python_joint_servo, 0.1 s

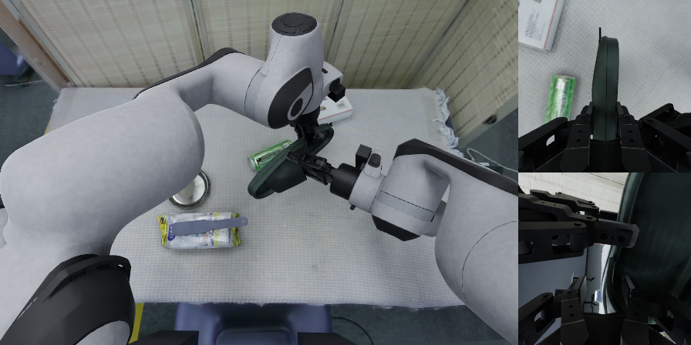R joints -3 2 -4 -148 105 113 -117, 507 -116 223, 49 84 -23, 6 -30 -95, 42. L joints -8 30 -29 -92 2 122 -27, 568 -145 224, -7 -20 -98, -78 -60 18, 21. Camera 213 -28 869, 37 0 -93, 1 -100 1
right.servo_j([-0.051, 0.040, -0.064, -2.587, 1.824, 1.979, -2.050])
right.gripper.move(0.042)
left.servo_j([-0.135, 0.523, -0.499, -1.608, 0.043, 2.126, -0.477])
left.gripper.move(0.021)

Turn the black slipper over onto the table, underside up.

right.servo_j([-0.051, 0.040, -0.066, -2.592, 1.829, 1.983, -2.047])
left.servo_j([-0.133, 0.510, -0.501, -1.616, 0.042, 2.121, -0.474])
left.gripper.move(0.000)
